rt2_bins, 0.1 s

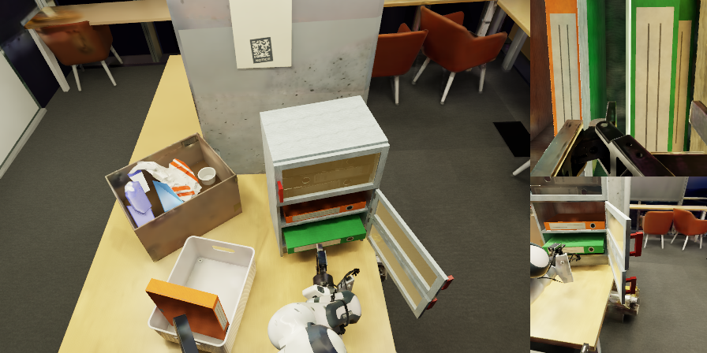R 724 139 153, 100 9 2, 2 0 -100, 69. Camera 5 207 1389, 66 10 -74, 7 -99 -7

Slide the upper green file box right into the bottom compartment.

0 130 122 128 128 127 123 171
